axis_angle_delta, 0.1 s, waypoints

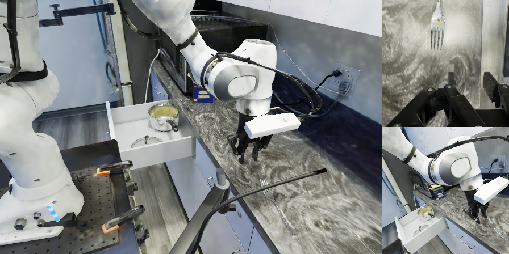R 555 -95 101, 4 -4 -100, -99 11 -4, 43. Camera 180 -556 582, 32 78 -54, 93 -38 0

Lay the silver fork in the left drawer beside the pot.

position: 0.6 -4.3 -1.1; rotation: 0.96 0.29 -0.07 2.5; gripper: 4.2
